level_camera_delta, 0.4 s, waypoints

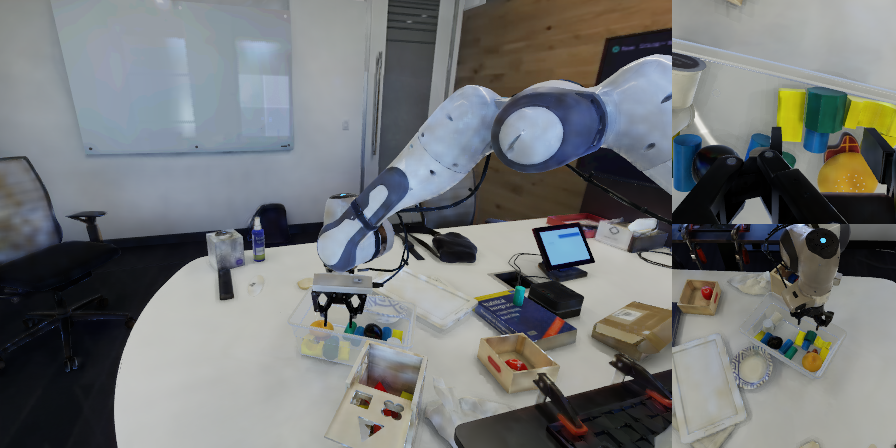R 19 557 763, 0 100 -3, -100 0 6, 61. Camera 669, 1 34 94, 100 -2 0

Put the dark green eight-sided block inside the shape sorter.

R488531509493503500499
